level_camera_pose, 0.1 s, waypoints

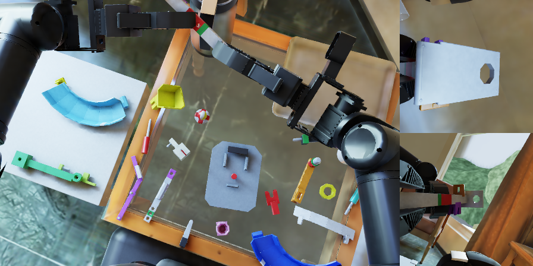R 37 711 281, -86 -7 50, 16 90 40, 26. L -18 702 332, 99 -16 -6, -17 -90 -40, 20. Camera 1086, 0 98 19, 100 0 0
R509678320414493550516590540026 L496675333599484494483410460020

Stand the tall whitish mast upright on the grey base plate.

R511678320414494551518589541000 L495676333599484495483410460000
